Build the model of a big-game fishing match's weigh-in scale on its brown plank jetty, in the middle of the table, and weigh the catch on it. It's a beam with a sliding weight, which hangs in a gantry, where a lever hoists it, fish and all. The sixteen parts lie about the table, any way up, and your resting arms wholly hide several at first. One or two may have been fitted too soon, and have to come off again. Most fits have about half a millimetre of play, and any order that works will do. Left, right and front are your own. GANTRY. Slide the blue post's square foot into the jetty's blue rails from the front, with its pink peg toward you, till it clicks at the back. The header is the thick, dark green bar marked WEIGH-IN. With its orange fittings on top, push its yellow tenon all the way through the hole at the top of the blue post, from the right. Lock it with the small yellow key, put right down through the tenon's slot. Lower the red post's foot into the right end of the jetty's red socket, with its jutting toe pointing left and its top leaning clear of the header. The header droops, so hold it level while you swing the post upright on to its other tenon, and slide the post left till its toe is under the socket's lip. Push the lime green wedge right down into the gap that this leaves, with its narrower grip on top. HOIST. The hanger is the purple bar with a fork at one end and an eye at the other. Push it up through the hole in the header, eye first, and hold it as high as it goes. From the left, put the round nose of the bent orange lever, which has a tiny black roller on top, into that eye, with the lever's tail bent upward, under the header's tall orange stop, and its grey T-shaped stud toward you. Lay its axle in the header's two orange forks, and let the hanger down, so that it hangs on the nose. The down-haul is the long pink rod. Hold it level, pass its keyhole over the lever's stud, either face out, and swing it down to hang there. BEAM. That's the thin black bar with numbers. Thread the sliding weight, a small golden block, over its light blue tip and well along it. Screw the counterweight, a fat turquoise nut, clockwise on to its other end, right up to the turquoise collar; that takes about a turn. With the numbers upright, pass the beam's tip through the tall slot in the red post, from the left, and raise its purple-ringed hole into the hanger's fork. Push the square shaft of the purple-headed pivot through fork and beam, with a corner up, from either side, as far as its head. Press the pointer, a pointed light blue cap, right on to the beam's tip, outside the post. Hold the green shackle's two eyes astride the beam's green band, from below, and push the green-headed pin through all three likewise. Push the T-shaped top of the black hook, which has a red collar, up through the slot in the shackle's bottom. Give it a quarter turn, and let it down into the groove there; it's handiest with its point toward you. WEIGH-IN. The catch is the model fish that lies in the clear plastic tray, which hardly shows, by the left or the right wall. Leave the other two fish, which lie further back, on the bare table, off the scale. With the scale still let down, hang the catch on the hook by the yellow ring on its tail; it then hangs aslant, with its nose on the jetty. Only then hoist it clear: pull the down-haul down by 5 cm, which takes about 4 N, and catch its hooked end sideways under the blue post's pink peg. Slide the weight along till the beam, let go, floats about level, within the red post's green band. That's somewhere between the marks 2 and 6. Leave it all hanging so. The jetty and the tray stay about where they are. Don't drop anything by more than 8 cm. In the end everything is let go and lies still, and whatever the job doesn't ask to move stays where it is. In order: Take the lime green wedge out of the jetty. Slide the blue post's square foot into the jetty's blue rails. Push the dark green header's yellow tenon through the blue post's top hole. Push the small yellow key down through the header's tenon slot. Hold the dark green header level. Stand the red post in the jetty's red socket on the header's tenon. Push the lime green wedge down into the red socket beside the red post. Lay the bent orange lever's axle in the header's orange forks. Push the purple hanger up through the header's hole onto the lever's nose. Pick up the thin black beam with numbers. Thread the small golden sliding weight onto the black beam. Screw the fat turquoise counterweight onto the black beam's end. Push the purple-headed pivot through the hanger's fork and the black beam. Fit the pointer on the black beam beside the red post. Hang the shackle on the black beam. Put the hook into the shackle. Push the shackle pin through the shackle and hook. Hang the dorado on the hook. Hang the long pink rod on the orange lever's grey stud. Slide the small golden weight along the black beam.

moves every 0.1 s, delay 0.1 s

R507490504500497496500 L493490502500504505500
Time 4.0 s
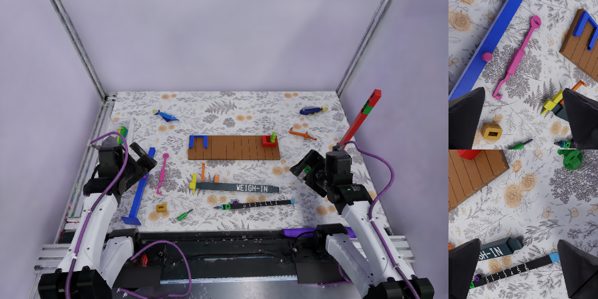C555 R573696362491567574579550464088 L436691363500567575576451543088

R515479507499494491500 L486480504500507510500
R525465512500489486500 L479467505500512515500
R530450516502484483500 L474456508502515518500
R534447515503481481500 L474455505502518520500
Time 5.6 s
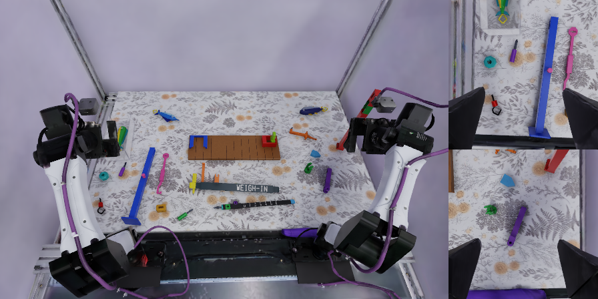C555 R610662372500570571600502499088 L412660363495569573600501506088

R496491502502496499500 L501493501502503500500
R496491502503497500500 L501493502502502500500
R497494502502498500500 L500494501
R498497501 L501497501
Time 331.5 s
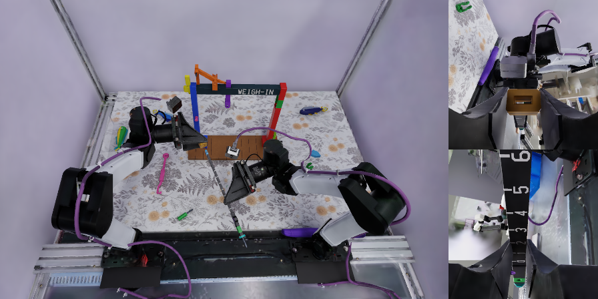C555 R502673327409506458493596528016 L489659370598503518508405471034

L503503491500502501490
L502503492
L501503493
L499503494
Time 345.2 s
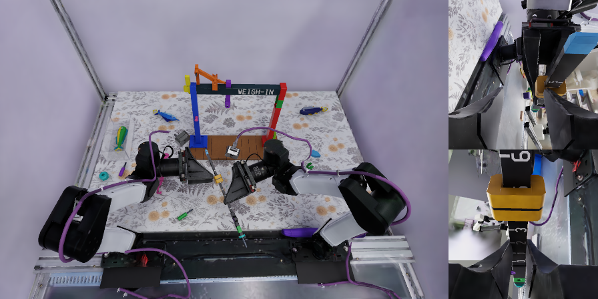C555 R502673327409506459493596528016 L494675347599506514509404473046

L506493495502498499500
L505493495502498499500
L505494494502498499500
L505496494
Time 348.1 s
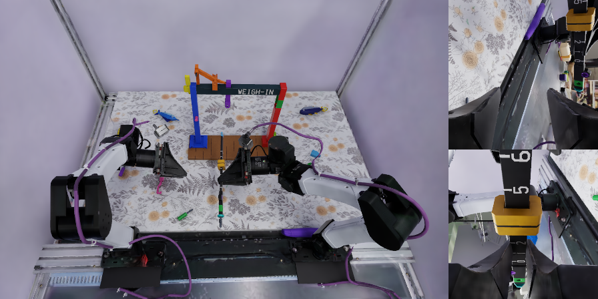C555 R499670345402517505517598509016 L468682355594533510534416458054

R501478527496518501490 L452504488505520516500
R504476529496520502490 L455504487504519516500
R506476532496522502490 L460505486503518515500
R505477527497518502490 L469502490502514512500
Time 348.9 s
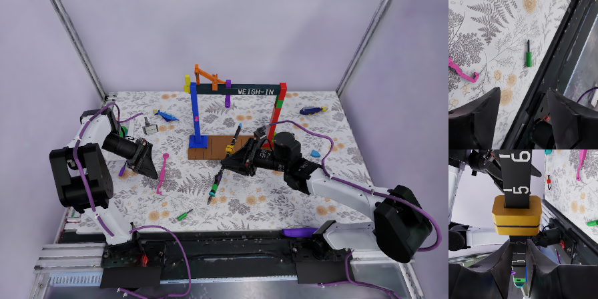C555 R503666358410524537523597492016 L443688358576565495547440436054

R515473530498522505490 L463507501501511513500
R513474526499519505490 L470505499500509511500
R514473528500521506490 L466506501500509512500
R515474530500522506490 L464508501501510513500
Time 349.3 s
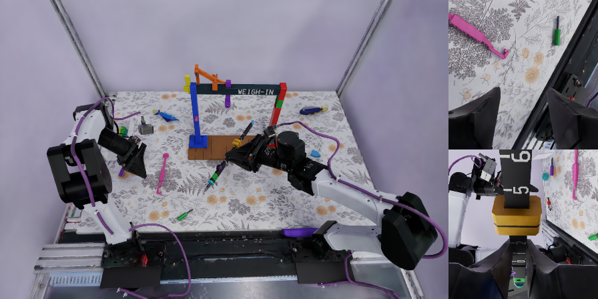C555 R507665364418526550521596484016 L434691360565576493550450429054

R513475526501519506490 L468506502500509511500
R514476529501521506490 L465508504502509512500
R514477532502523506490 L462510505503511514500
R512476528502520506490 L468508504502509511500
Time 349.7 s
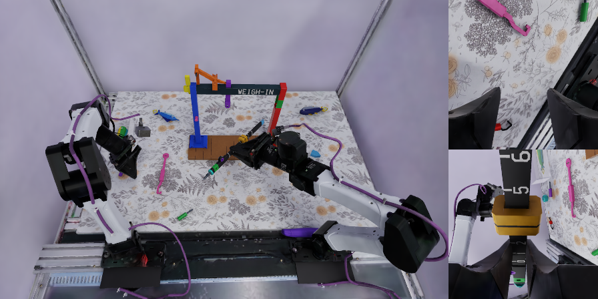C555 R511665370429529564519596478016 L424694362552585491550461423054

R512478531503522507490 L463509507503510513500
R512480533503523507490 L460511508504510514500
R509481528504520507490 L467508506503509512500
R510482529504521508490 L463510507504510513500
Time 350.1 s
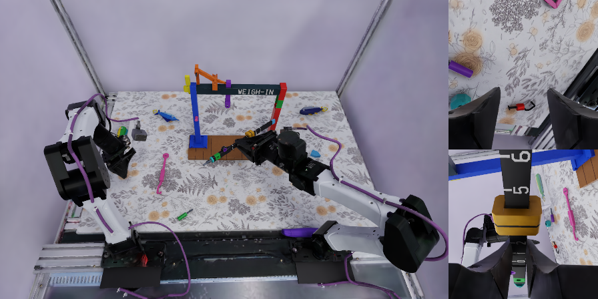C555 R515667377443531576515595473016 L413697364538592493549473417054

R512481530506523509490 L461511508504511515500
R510479526506520509490 L466510506503509512500
R512480526507521509490 L463512506503509513500
R513481524507521509490 L462514505502510514500
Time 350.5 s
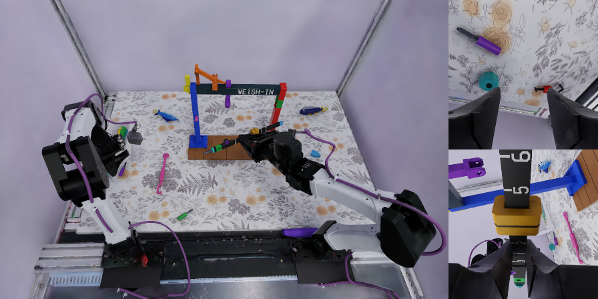C555 R519668383456530585510595471016 L404699368523597498545487412054

R511480521507518509490 L468514502501509512500
R507481516507513508490 L469515502500509511500
R503480511506508507490 L471514501500509510500
R500481508506505507490 L472514501500508510500
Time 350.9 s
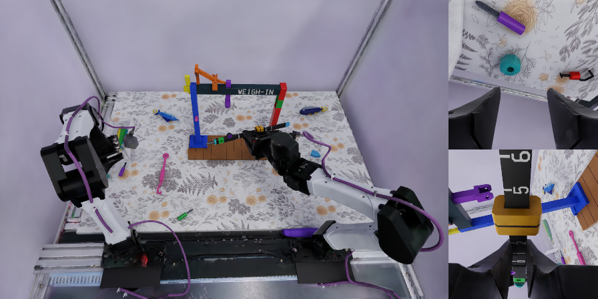C555 R522667387467528590504596472016 L395701371509600501539498408054

R498482506505503507490 L475514499500507508500
R496483506505502507490 L484511498499505505500
R496483505505502506490 L490512497498504502500
R496484505505502506490 L494513495497503500500
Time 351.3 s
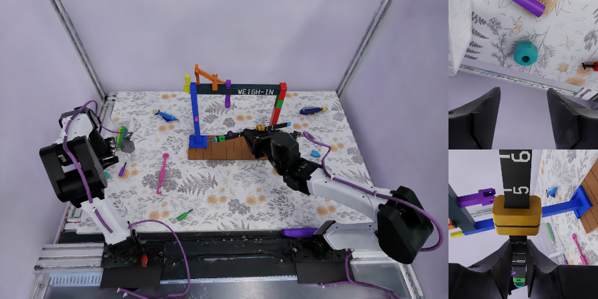C555 R522666387468526591502596473016 L389704372501600504535503406054

R497486503504501504490 L497515493496502499500
R498488503503501503490 L498516492496501499500
R499492502 L498517492495501498500
R499495501 L498518491495501498500
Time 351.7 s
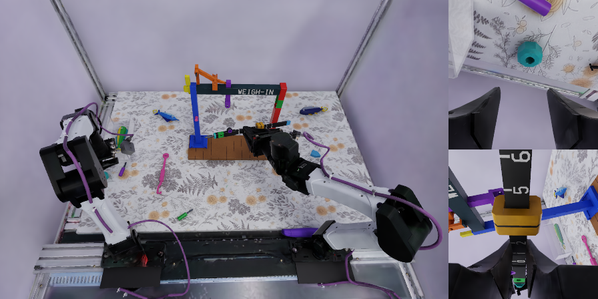C555 R522663388469522592498597476016 L388706373499600505534505406054

R499498500 L499517492495501498500
L499514490495501498500
L500510491495501498500
R500502500 L500508491495501497500
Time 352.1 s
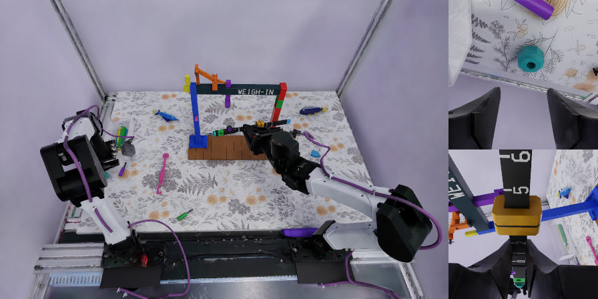C555 R522662388469521593497597477016 L388708373499600505533505406054

R500502500 L500508490495500497500
R500503500 L501508490495500497500
R500503499 L501507491495500497500
R500503499 L502505493496501498500
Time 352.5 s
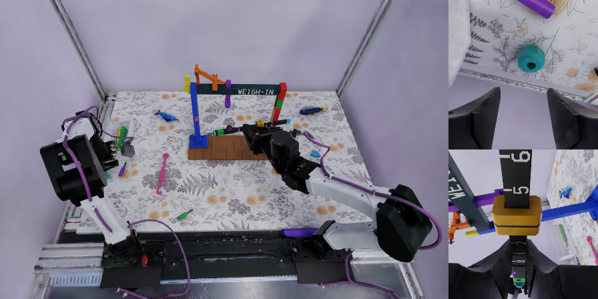C555 R522662388469521593497597477016 L387709372499600504534504406054

R500503499 L503503494497501498500
R500503499 L503501495
R500503499 L502500496
R500502499 L502500498
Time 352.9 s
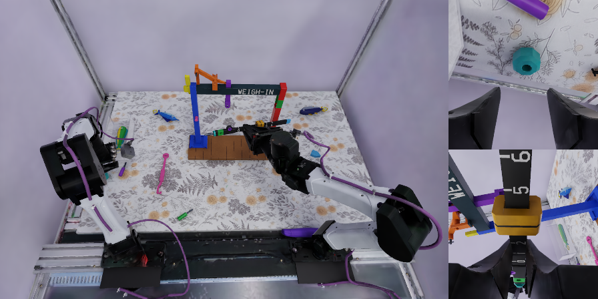C555 R522662388469521593497597477016 L387710371500600501533501405054

R500502499
hold
hold
hold
